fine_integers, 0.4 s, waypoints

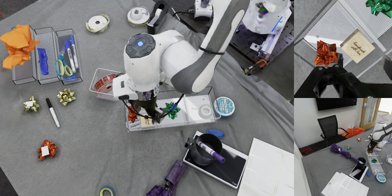R 643 10 72, 2 9 -100, -17 98 8, 67. Camera 863 257 863, -30 -34 -89, -75 66 0
64300,1006,7217,-2596,30960,1299,6704

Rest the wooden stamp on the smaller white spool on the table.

63460,1800,8159,-8238,29398,-505,6685
